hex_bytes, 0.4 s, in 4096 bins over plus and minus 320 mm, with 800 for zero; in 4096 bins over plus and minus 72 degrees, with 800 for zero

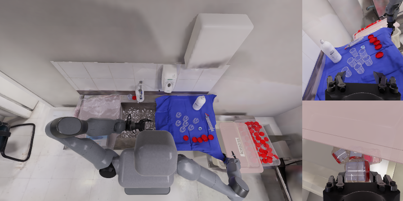R 779 1456 110, 22 93 29, 31 21 -93, 54. L 32 1009 311, 86 48 18, -7 46 -88, 68. Camera 1637, 2 88 47, 100 -2 0

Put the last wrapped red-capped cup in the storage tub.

7F08118928077EF8236C68008008008008008003BD
